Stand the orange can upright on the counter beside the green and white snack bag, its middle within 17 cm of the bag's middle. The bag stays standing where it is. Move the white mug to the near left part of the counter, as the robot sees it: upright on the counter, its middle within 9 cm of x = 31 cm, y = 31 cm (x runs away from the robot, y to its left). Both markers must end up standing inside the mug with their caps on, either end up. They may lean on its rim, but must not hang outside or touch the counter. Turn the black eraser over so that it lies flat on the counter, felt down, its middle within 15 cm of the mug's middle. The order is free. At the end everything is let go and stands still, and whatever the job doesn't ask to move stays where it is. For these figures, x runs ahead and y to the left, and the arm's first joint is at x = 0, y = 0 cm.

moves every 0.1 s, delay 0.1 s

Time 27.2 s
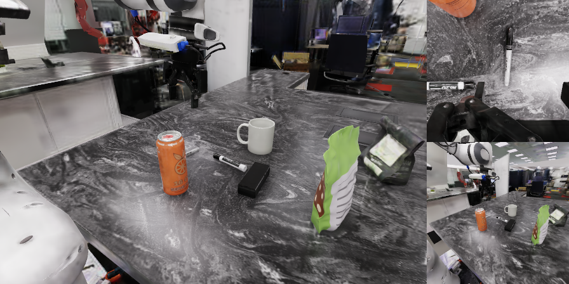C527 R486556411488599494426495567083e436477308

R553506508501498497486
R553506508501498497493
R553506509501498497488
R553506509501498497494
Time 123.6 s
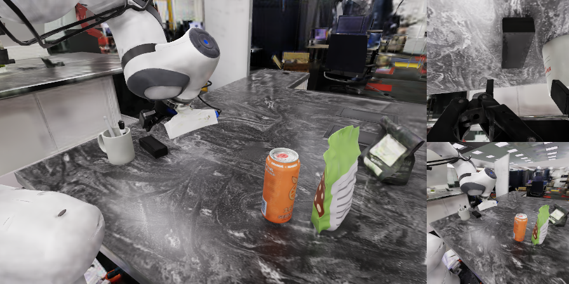C527 R460571413457572555422500437069e437479280

R497499500
R497498500
R497498501
R498498500
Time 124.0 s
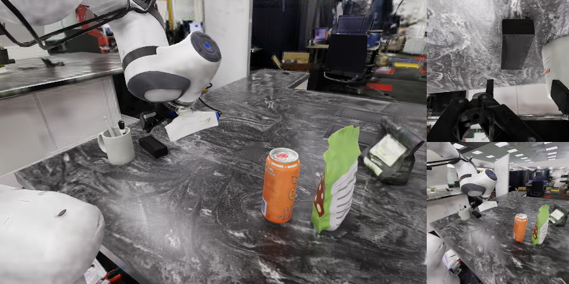C527 R460571413456571555422501437069e437480280

R498498500
R498498500
R498498500
R498498500
R499498500
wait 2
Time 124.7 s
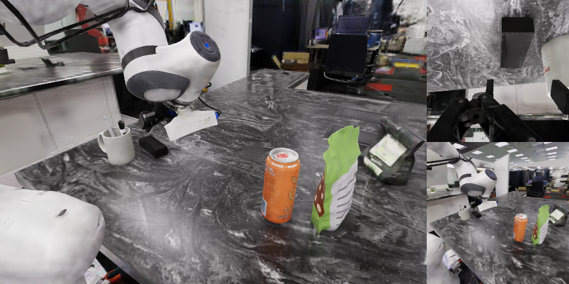C527 R460571413456571555422501437069e437480280

hold
hold
hold
hold
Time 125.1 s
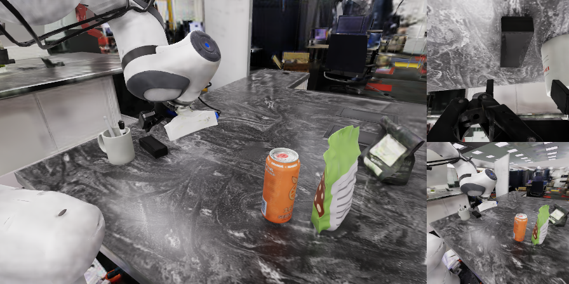C527 R460571413456571555422501437069e437480279

hold
hold
hold
hold
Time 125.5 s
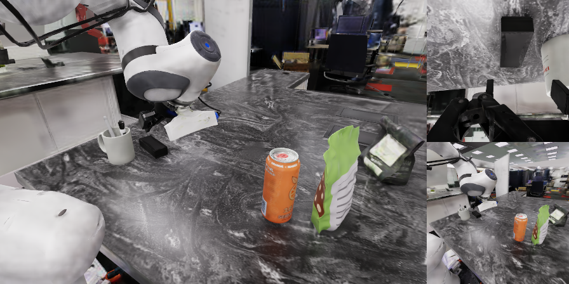C527 R460571413456571555422501437069e437480279

hold
hold
hold
hold
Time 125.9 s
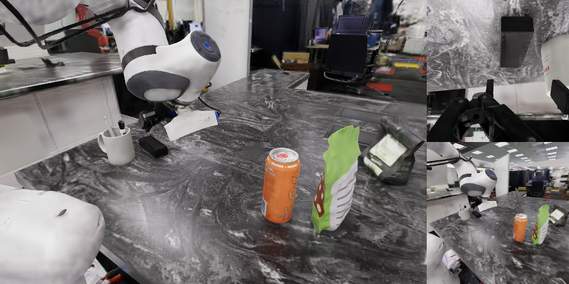C527 R460571413456571555422501437069e437480279

done
